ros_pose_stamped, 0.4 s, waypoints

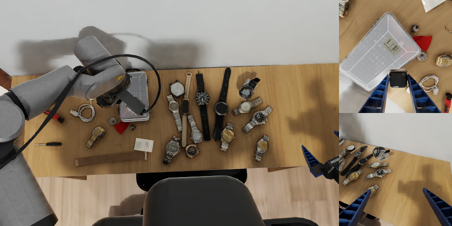R 242 -424 160, 76 28 -59, 35 -94 0, 101. L 426 161 73, -1 -1 -100, -77 63 0, 34. Camera 132 8 1050, 23 -1 -97, -5 -100 0
right_pose: {position: {x: 0.2425, y: -0.4240, z: 0.1601}, orientation: {x: -0.876, y: -0.157, z: -0.448, w: 0.082}}
right_gripper: {position: 0.1010}
left_pose: {position: {x: 0.4256, y: 0.1607, z: 0.0735}, orientation: {x: 0.428, y: -0.904, z: 0.001, w: 0.009}}
left_gripper: {position: 0.0342}

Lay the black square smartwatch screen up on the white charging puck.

left_pose: {position: {x: 0.4567, y: 0.2616, z: 0.0712}, orientation: {x: 0.498, y: -0.867, z: 0.003, w: -0.001}}
left_gripper: {position: 0.0238}
